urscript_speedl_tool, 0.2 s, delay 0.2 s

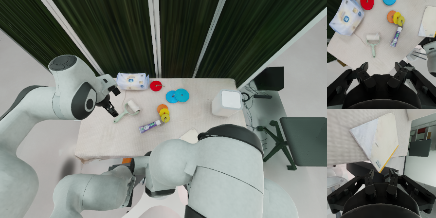R 105 855 -27, 77 64 2, 64 -77 2, 50. L -264 590 235, 1 100 -1, 65 -1 -76, 85. Camera 889, 0 93 36, 100 0 0

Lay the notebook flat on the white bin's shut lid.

speedl(in_tool([-0.001, 0.047, 0.058, 0.00, 0.00, 0.00]), a=5) # right
rq_move(106) # right
speedl(in_tool([0.000, 0.000, 0.000, 0.00, 0.00, 0.00]), a=5) # left
rq_move(0) # left
